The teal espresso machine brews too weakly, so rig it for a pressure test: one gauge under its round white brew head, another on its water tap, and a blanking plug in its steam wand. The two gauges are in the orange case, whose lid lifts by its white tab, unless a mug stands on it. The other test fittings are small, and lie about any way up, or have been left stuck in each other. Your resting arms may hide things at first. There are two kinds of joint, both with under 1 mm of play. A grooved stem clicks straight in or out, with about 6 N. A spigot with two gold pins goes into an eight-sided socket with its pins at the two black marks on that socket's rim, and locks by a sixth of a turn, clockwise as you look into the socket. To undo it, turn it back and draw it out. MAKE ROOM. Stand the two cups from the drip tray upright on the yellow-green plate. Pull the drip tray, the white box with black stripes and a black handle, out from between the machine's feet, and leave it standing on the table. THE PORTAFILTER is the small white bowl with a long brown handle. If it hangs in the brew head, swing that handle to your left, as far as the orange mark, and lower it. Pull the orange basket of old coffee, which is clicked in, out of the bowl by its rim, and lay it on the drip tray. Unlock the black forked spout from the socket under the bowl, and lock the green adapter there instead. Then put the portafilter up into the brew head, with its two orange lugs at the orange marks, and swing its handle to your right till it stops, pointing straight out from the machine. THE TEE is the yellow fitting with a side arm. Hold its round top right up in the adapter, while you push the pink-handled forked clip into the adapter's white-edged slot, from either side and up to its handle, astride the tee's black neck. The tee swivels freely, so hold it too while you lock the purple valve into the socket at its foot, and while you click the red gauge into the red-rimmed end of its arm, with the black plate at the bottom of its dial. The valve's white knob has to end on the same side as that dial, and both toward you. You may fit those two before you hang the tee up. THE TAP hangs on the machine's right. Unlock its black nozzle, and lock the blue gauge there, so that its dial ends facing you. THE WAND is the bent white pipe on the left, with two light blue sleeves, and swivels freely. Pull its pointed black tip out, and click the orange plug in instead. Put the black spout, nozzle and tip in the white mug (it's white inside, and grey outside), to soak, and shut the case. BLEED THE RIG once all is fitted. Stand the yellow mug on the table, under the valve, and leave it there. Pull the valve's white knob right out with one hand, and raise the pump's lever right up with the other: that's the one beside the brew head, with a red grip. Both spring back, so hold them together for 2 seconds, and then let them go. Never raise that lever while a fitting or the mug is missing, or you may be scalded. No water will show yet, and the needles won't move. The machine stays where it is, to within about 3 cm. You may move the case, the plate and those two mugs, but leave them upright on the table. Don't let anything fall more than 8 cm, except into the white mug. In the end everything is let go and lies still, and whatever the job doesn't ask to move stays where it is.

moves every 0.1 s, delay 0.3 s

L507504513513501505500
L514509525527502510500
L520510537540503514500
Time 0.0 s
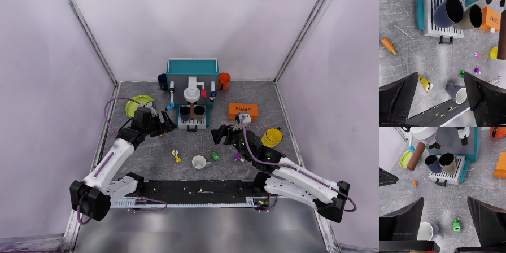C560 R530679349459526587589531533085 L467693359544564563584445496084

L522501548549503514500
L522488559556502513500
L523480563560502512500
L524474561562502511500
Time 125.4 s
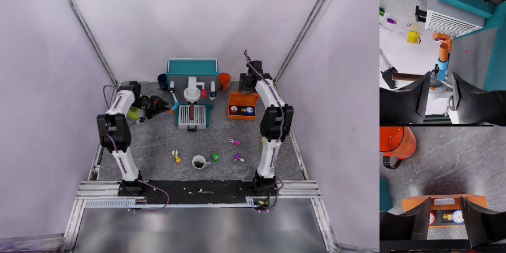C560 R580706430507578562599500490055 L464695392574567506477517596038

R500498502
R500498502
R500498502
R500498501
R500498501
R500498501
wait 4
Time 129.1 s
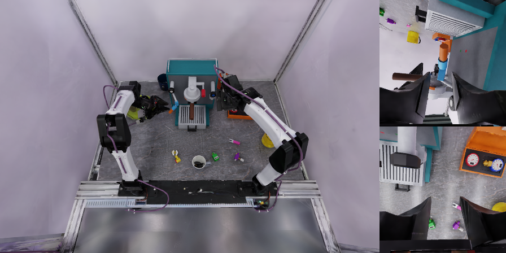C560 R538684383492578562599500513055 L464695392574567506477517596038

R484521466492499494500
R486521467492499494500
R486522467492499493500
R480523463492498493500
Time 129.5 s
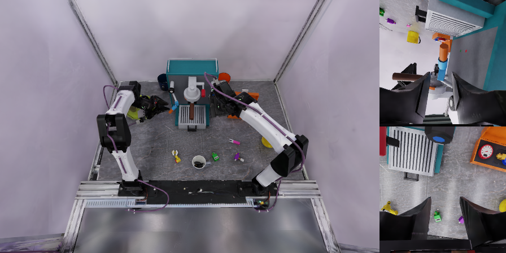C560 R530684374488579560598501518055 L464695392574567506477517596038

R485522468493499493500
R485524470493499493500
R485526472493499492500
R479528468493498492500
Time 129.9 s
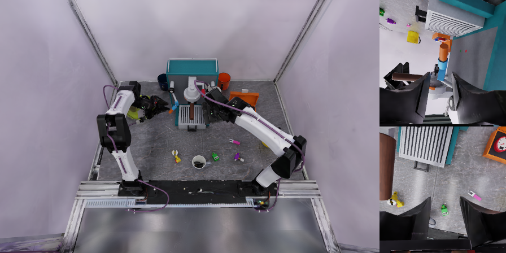C560 R521685365484581557597502524055 L464695392574567506477517596038

R484528474493498491500
R483532476493498490500
R481535478493498490500
R474535475494497490500
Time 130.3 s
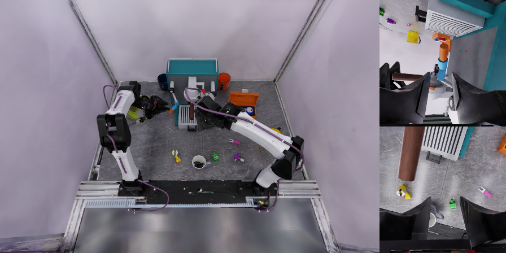C560 R513686357480581555596504529055 L464695392574567506477517596038

R479530480495498491500
R478529483496498492500
R477529485497498493500
R470532483497496493500
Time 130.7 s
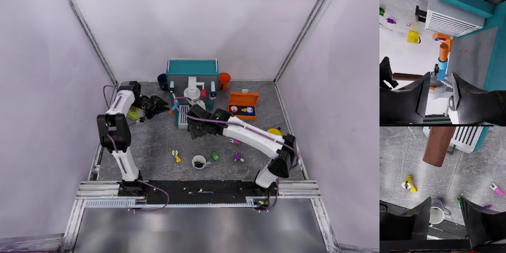C560 R505691350479584550594503535055 L464695392574567506477517596038

R475530486498497493500
R473532489498497494500
R473533490498496495500
R468534490499495496500
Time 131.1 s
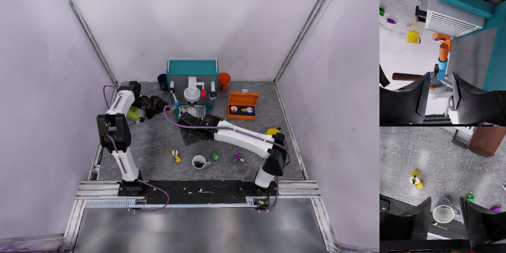C560 R495697343478586546591501541055 L464695392574567506477517596038

R473533490499496495500
R476532491498496495500
R479529493499497495500
R481527495499497496500
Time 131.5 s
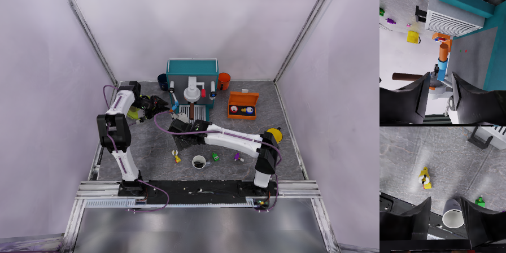C560 R488702341476587544589501545055 L464695392574567506477517596038

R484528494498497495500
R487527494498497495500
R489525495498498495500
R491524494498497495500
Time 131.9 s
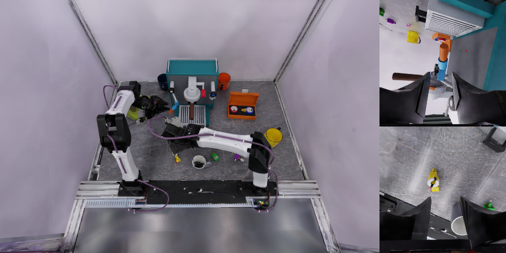C560 R482706339475587543588501548055 L464695392574567506477517596038

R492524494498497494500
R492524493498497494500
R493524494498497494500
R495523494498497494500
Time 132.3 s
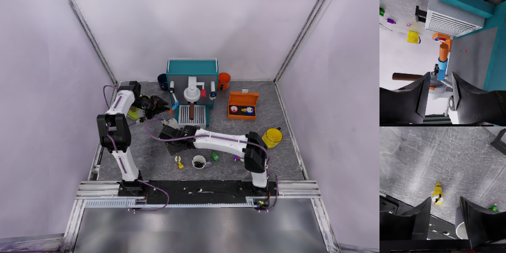C560 R478709339474587543587502550055 L464695392574567506477517596038

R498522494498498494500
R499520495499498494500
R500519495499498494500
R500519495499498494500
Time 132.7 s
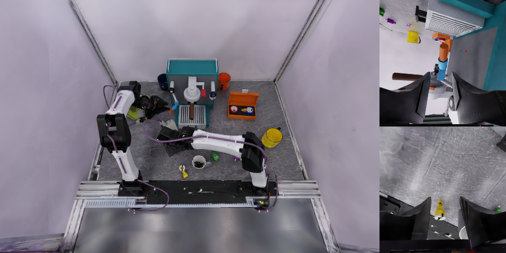C560 R476710338473587542586502550055 L464695392574567506477517596038

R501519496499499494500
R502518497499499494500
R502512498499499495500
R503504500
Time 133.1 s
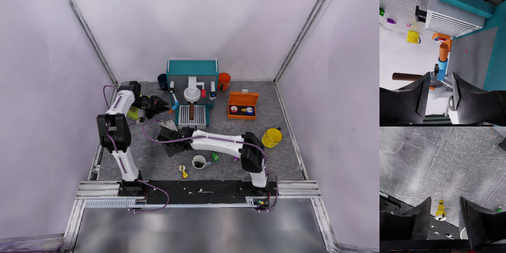C560 R476711338473587542586502551055 L464695392574567506477517596038

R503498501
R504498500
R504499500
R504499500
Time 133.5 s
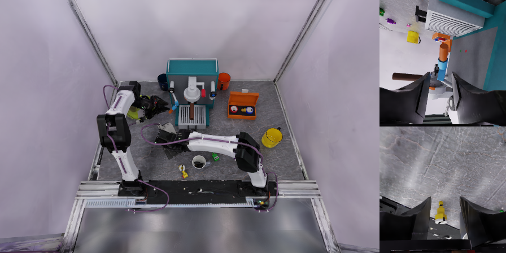C560 R475715337476588540585499552055 L464695392574567506477517596038

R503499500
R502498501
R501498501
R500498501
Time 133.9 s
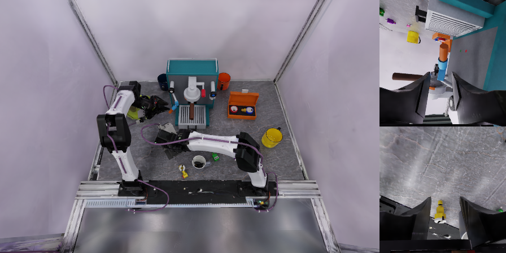C560 R476715337477589540585499552055 L464695392574567506477517596038

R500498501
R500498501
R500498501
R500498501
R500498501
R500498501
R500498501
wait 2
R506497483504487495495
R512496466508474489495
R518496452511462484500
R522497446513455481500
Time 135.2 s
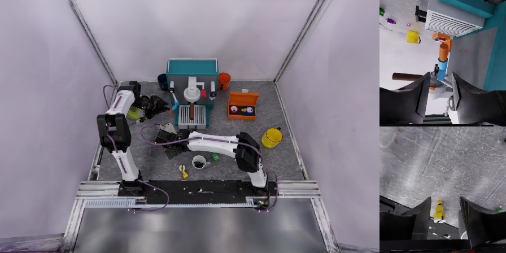C560 R476715337478589540585498553055 L464695392574567506477517596038

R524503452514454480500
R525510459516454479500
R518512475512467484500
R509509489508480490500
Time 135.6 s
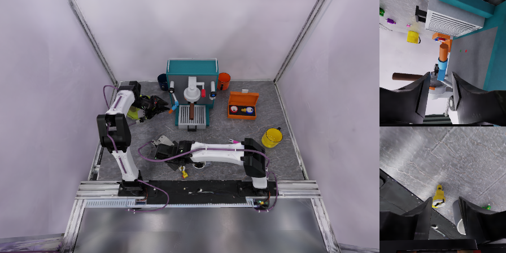C560 R480713323474588540561483577051 L464695392574567506477517596038

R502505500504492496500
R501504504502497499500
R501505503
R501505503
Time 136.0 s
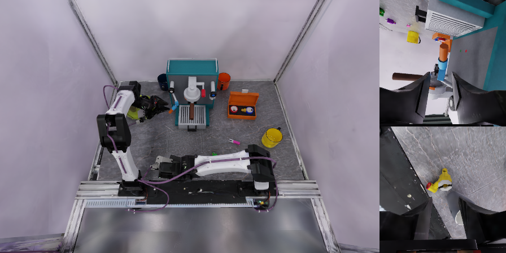C560 R485714314474588540528467590051 L464695392574567506477517596038

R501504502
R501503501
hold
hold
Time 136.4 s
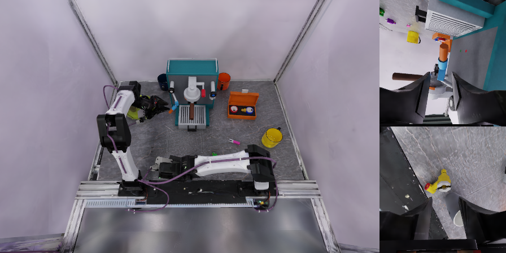C560 R485715314474588541526466590051 L464695392574567506477517596038

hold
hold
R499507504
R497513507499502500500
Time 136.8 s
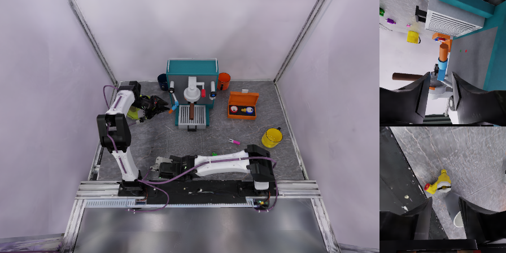C560 R485715314474587541526466590051 L464695392574567506477517596038

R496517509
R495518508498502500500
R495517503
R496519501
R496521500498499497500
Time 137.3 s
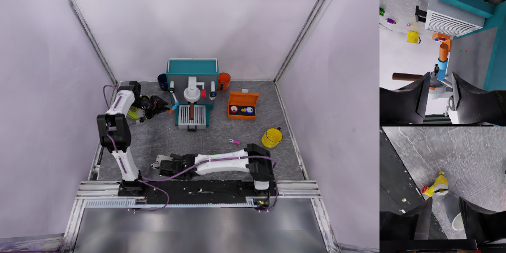C560 R485717317473587542529466589051 L464695392574567506477517596038

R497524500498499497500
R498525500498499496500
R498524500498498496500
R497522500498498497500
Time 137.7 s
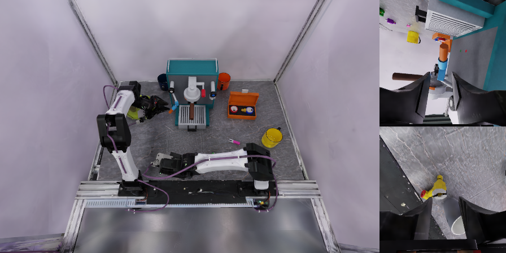C560 R484718318472586542531467589051 L464695392574567506477517596038

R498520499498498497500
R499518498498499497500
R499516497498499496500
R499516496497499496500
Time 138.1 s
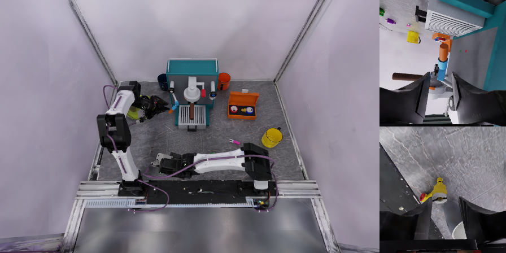C560 R483721320472586542531466589051 L464695392574567506477517596038

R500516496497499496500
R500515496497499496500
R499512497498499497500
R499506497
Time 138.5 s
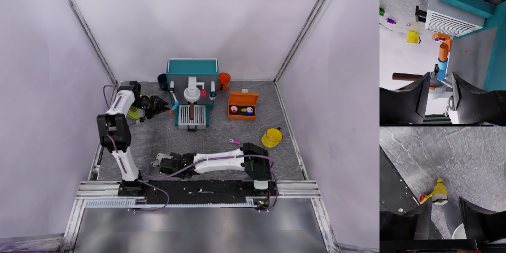C560 R483722320472586542531466589051 L464695392574567506477517596038

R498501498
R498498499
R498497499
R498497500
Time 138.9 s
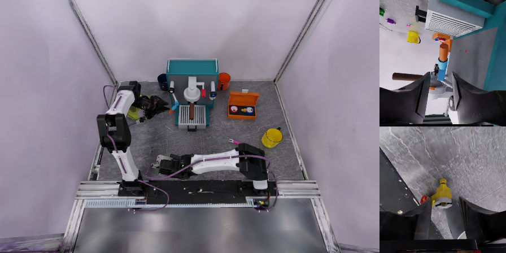C560 R484725319475588541529467590051 L464695392574567506477517596038

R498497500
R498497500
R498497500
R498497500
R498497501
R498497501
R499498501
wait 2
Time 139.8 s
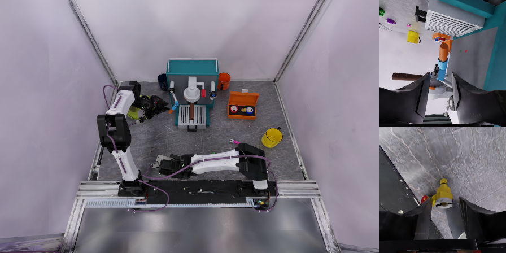C560 R483725319475588540529467590051 L464695392574567506477517596038

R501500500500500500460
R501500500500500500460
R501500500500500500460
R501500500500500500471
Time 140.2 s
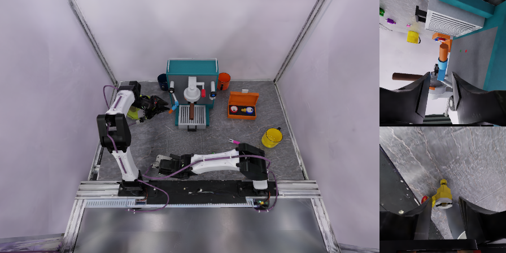C560 R483725319475588540529467590045 L464695392574567506477517596038

R501500500500500500471
R501500500500500500471
hold
hold
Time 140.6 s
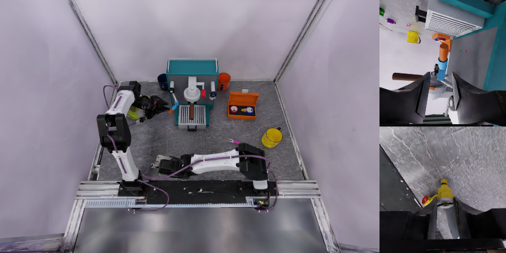C560 R483725319475588540529467590030 L464695392574567506477517596038

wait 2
R501482500 L500500500500500500540
R501465500 L500500500500500500540
R492457518501505511490 L493500480512507501535
R483454536502509522490 L485500460525514503508
R480458553503514530490 L480501442536520504505
R475462562504516535490 L478495439547523505500
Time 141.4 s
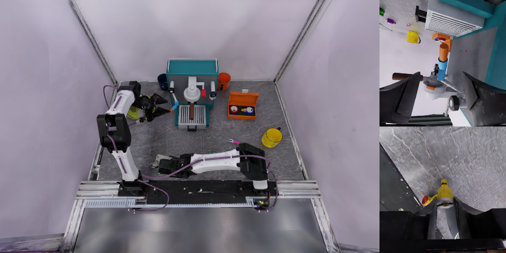C560 R482722319475588540529467590030 L464695392574567506477517596078

R471467560504515537490 L482496442553526505500
R466469557504514538490 L485504443553527505500
R464465556504514540490 L490510444552528505500
R463460557504515542490 L493512444552528504500
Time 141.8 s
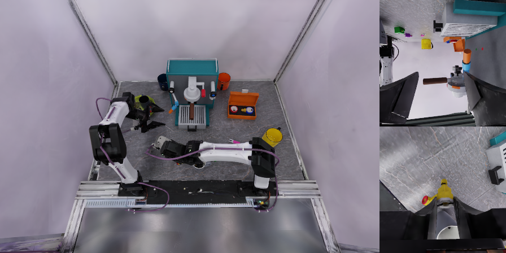C560 R479711335460578548549474583030 L458697374573567512491492599083

R470466539504510533490 L498506463541522503500
R478475521502506523490 L500500482529516501500
R484487505501501514490 L502496499518510500500
R489494498500500508490 L502497502511506499500
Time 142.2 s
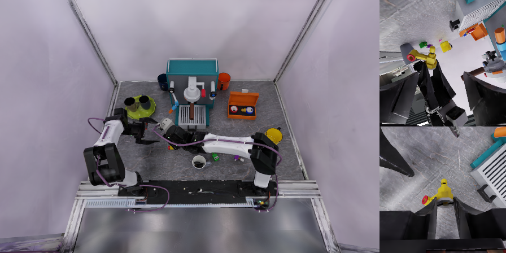C560 R471703355445559560569491572030 L454702353574563523516449585083

R492497497500499506490 L501498502507503498500
R493497498499500505490 L501498502506502498500
R494498497499499504490 L501498502504502498500
R495498498
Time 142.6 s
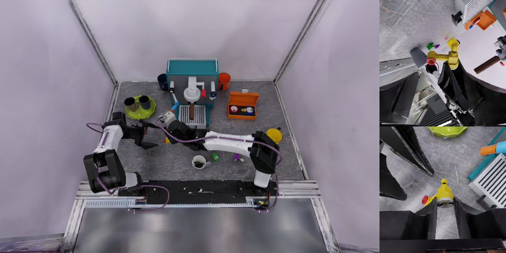C560 R469701357442553562571496570030 L454702352575561525523440577083

R497499498
R499501498
R500501498
R501502499
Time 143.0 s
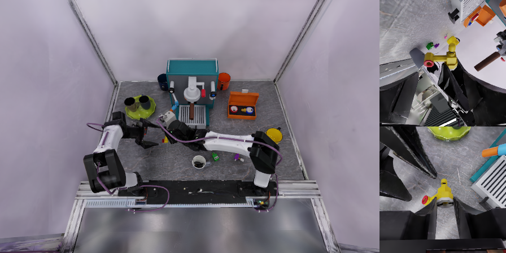C560 R467700357440551561571499570030 L455701352577558526523436573083

hold
hold
hold
L506507500498499502500
